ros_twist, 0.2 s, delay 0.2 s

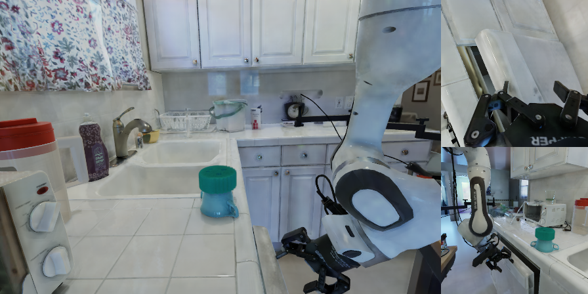R 423 135 -120, 67 -14 -73, -71 18 -68, 88. Camera 425 588 305, 33 -91 -25, -94 -33 -4

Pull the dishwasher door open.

twist: {linear: {x: -0.024, y: -0.006, z: 0.008}, angular: {x: 0.03, y: 0.05, z: -0.03}}
gripper: {position: 0.088}
